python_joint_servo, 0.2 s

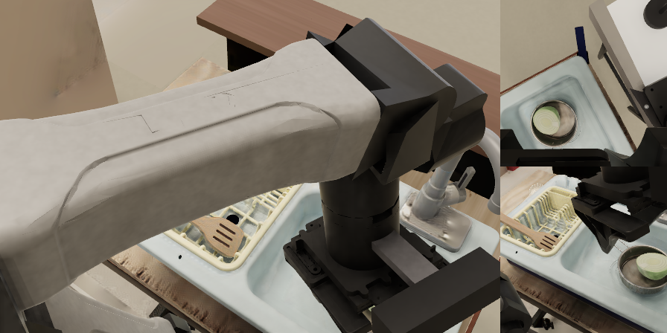R joints -24 72 63 -80 19 93, 174 -92 169, -12 -30 -95, -89 45 -3, 49. Camera -42 -138 629, 49 34 -80, 57 -82 0
arm.servo_j([-0.421, 1.256, 1.096, -1.393, 0.328, 1.623])
arm.gripper.move(0.049)

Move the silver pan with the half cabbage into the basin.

finish()
